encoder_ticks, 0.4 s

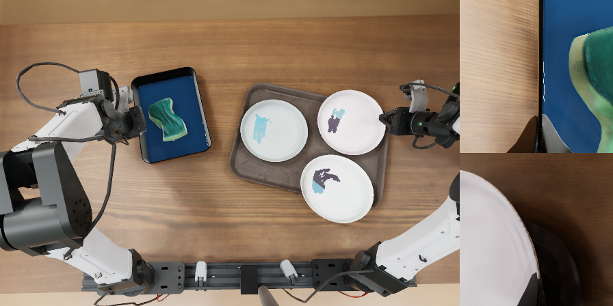R joints -32 118 70 -28 -35 -30, 395 -385 35, 49 38 -79, 14 -92 -36, 3. L joints 10 108 64 -33 10 -5, 378 282 38, 25 -16 -95, 21 -95 21, 3. Camera 62 33 790, 30 1 -95, -2 -100 -1
1680,3389,2845,1735,1647,1702,3,2159,3281,2779,1675,2166,1993,3

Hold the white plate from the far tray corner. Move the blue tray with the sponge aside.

1681,3375,2868,1733,1651,1701,0,2302,3256,2854,1568,2195,2139,0
